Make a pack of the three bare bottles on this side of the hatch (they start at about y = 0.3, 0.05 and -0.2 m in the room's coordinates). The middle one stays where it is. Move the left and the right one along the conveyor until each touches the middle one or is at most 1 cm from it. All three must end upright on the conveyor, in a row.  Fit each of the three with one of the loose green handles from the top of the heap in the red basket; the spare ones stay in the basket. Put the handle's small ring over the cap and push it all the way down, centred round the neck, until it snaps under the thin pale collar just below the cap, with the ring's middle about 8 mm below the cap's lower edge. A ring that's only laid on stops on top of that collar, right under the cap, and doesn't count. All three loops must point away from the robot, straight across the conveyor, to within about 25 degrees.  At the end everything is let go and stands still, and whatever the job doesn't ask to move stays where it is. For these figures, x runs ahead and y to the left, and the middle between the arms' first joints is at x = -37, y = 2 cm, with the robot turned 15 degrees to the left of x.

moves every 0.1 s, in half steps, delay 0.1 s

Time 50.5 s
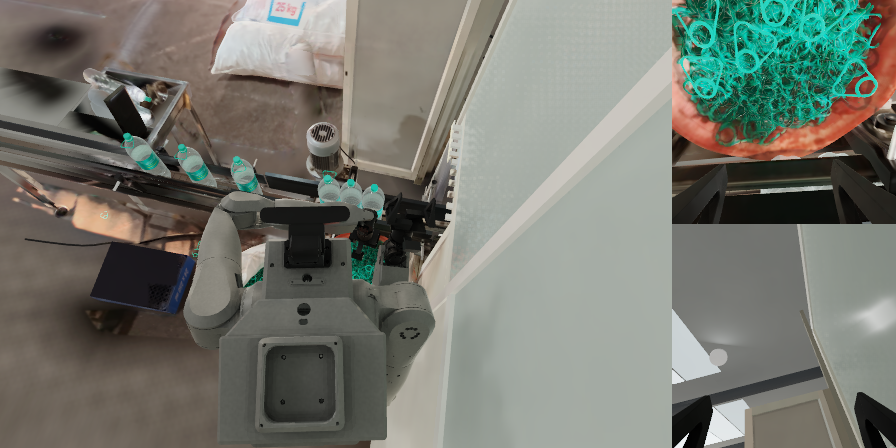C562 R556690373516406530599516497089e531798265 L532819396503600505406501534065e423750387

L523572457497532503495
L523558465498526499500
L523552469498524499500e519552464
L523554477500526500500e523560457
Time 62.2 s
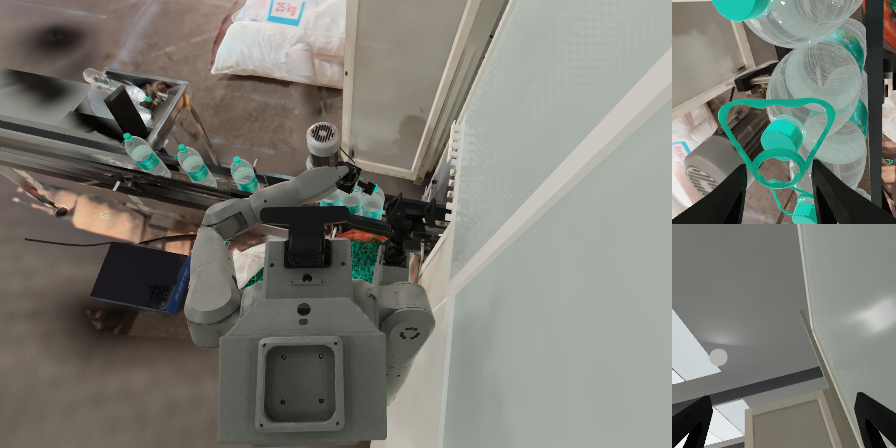C562 R556690373516406530599516497089e531798265 L516778445511588546456546423040e412755382

L502518499
L502518501
L502518501
L501516502e508518488
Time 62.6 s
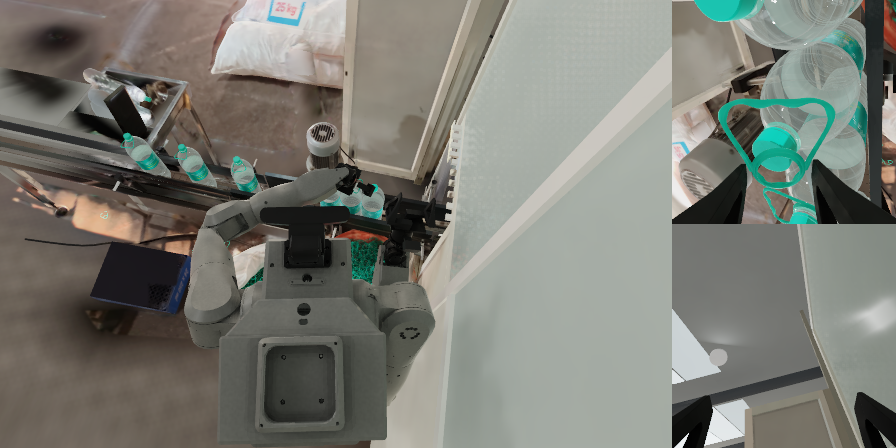C562 R556690373516406530599516497089e531798265 L516781445511588546456546423040e412757381

L503512505e511518491
L505512504
L507510506491500504490
L504510509482500505490
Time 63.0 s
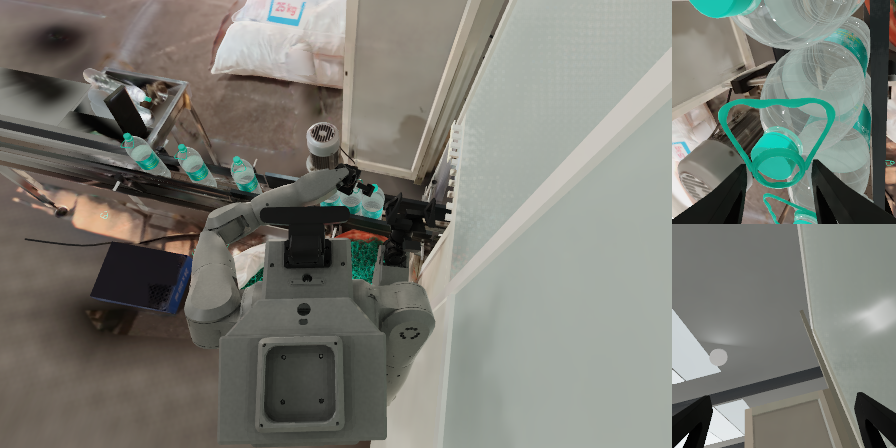C562 R556690373516406530599516497089e531798265 L516783447511588546456546423040e413759380

L502510509471500508490
L501508502462500510490
L502508501462500510490
L501510502464500510490e530452534
